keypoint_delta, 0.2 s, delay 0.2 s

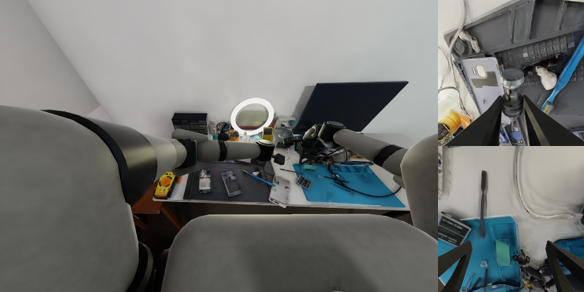R 422 532 450, 0 100 0, 15 1 99, 89. L 198 548 425, 12 95 29, -31 31 -90, 24. Base. Camera 617, 0 71 70, 100 1 0

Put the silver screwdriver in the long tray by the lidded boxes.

R500500500500500500500500500 L425480528488500490476513474
